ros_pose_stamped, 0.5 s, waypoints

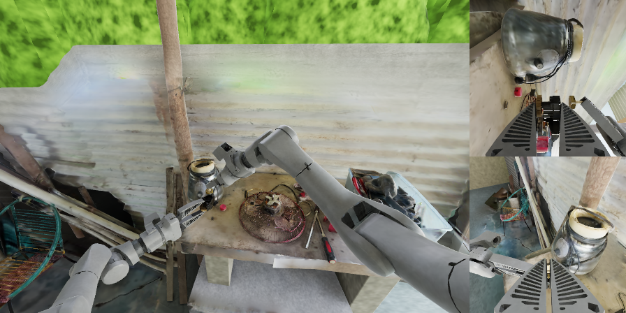R 498 124 192, 37 60 -71, 85 -53 0, 5. L 469 163 102, 71 -71 1, -1 1 100, 45. Base. Camera -106 24 673, 87 0 -50, 0 -100 0
right_pose: {position: {x: 0.4980, y: 0.1245, z: 0.1925}, orientation: {x: -0.808, y: -0.448, z: -0.335, w: 0.185}}
right_gripper: {position: 0.0049}
left_pose: {position: {x: 0.4687, y: 0.1629, z: 0.1016}, orientation: {x: 0.650, y: 0.268, z: 0.271, w: 0.657}}
left_gripper: {position: 0.0455}
base: {forward: 0.0000, left: 0.0000, turn_left: 0.000}

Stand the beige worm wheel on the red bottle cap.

right_pose: {position: {x: 0.5548, y: 0.0791, z: 0.1453}, orientation: {x: -0.807, y: -0.445, z: -0.341, w: 0.185}}
right_gripper: {position: 0.0000}
left_gripper: {position: 0.0007}
base: {forward: -0.0002, left: -0.0002, turn_left: 0.000}
